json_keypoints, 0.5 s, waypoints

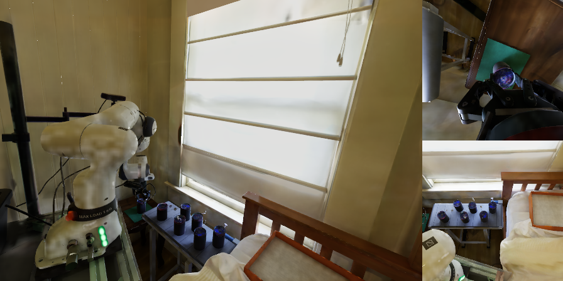R 273 551 -183, -1 -2 -100, -56 83 -1, 61. Camera -13 -613 556, 59 78 -22, 81 -58 7
{"arm": {"points": [273.3, 552.9, -63.2, 295.4, 517.6, -182.7, 249.8, 584.2, -183.5]}}

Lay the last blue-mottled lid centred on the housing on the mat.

{"arm": {"points": [270.4, 553.4, -65.4, 281.4, 536.8, -185.5, 258.6, 570.0, -185.4]}}
